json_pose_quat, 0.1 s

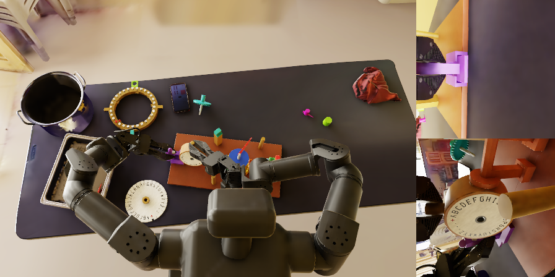R 425 137 160, 68 60 -43, -58 79 18, 18. L 423 239 55, -9 -81 -57, 99 -11 0, 16. Camera -47 52 1351, 39 2 -92, 1 -100 -2
{"right": {"position": [0.425, 0.137, 0.160], "rotation": [0.478, -0.216, 0.817, 0.239], "gripper": 0.018}, "left": {"position": [0.423, 0.239, 0.055], "rotation": [0.308, 0.660, 0.593, -0.345], "gripper": 0.016}}

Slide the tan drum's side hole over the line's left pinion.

{"right": {"gripper": 0.000}, "left": {"position": [0.423, 0.236, 0.055], "rotation": [0.317, 0.653, 0.594, -0.348], "gripper": 0.000}}
